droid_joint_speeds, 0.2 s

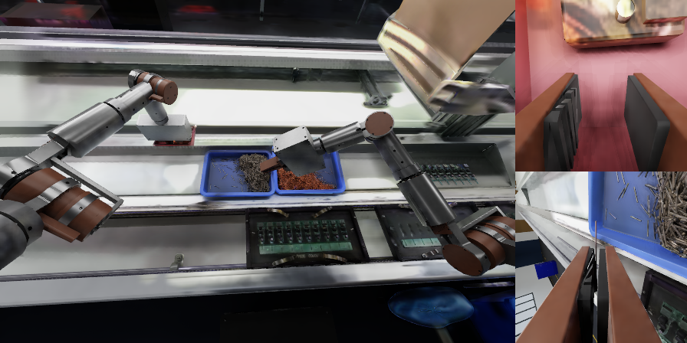R joints -54 95 82 -68 53 80 24, 499 72 142, 0 82 -57, 2 -57 -82, 2. L joints -142 -80 125 -38 -32 76 -24, 691 385 9, 12 0 -99, 0 -100 0, 24. Camera 196 132 597, 53 -7 -84, -5 -100 5

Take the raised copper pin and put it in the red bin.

[0.00, 0.00, 0.00, 0.00, 0.00, 0.00, 0.00, 1.00, -0.04, 0.10, -0.02, -0.36, -0.02, 0.33, -0.10, 0.67]
